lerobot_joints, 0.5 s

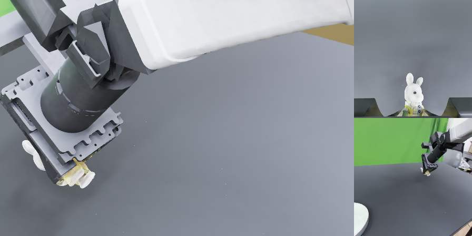R joints -5 130 99 -19 -1 -3, 550 -47 61, 63 -3 -77, -4 -100 1, 30. Camera 188 237 475, 47 -64 -61, -80 -59 0
{"j1.pos": -5.1, "j2.pos": 130.3, "j3.pos": 99.1, "j4.pos": -19.5, "j5.pos": -1.5, "j6.pos": -2.5, "grip.pos": 40}

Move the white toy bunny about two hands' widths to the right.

{"j1.pos": -14.4, "j2.pos": 133.5, "j3.pos": 107.4, "j4.pos": -24.4, "j5.pos": -5.5, "j6.pos": -7.2, "grip.pos": 26}
